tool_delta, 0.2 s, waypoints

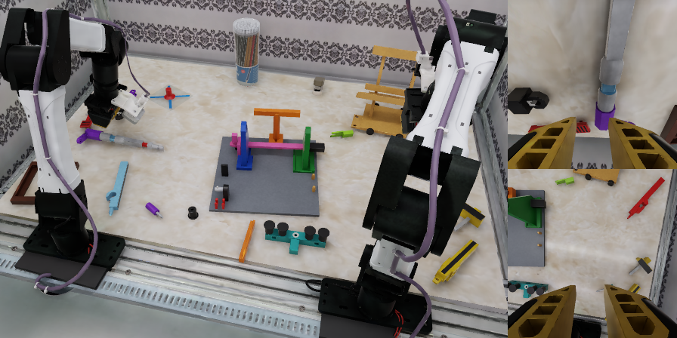R 302 506 614, 3 91 41, 100 -1 -6, 25. L -383 696 891, -22 97 8, -23 2 -97, 29. Camera 755, 0 70 71, 100 1 0

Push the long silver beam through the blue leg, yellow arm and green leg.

R500500500500500500501 L485508492502494501501
